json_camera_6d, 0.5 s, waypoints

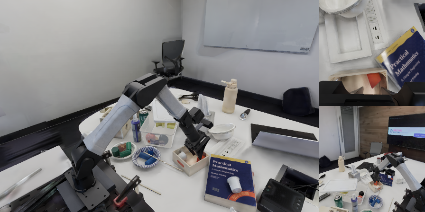R 184 246 855, 53 73 44, 47 18 -87, 45. Camera 663, -4 -90 -44
{"arm": {"position": [0.184, 0.246, 0.855], "rotation": [0.710, -0.661, 0.244, 0.465, 0.180, -0.867], "gripper": 0.045}}

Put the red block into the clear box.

{"arm": {"position": [0.196, 0.262, 0.866], "rotation": [0.690, -0.694, 0.208, 0.436, 0.169, -0.884], "gripper": 0.045}}
